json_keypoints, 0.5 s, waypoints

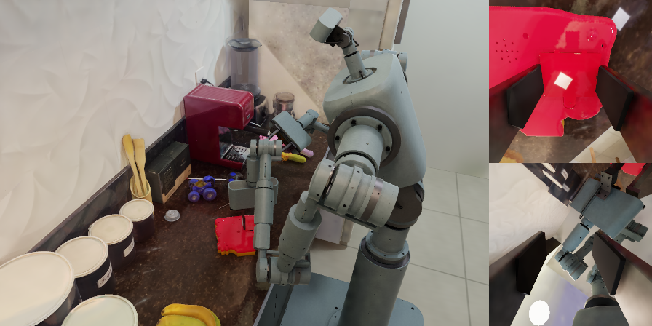R 302 -70 250, 24 97 0, -79 20 -58, 52. L 301 95 42, -1 -1 -100, -86 -51 1, 56. Camera -27 995 948, 31 -77 -56, -93 -37 0
{"right": {"points": [273.0, -186.6, 250.1, 330.7, -77.2, 270.3, 273.8, -63.1, 228.9]}, "left": {"points": [302.3, 96.0, 162.0, 268.9, 76.0, 42.3, 333.8, 114.6, 41.6]}}

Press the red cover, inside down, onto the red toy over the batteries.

{"right": {"points": [273.7, -185.1, 246.6, 330.6, -75.4, 265.9, 275.0, -61.8, 225.5]}, "left": {"points": [302.8, 95.7, 161.0, 271.8, 76.6, 41.6, 331.0, 112.0, 40.5]}}
